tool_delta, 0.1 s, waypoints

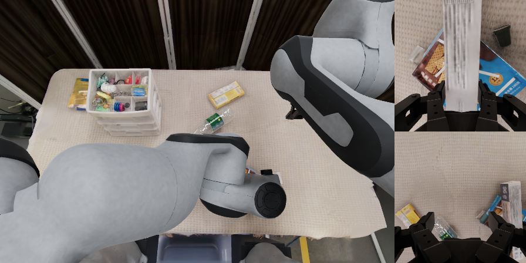R 261 544 302, 1 100 -2, -4 -2 -100, 78. L 130 756 103, -4 97 23, 12 23 -96, 43. Camera 841, 0 93 37, 100 0 0

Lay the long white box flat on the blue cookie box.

R500500500501500500499 L503503509500501499499
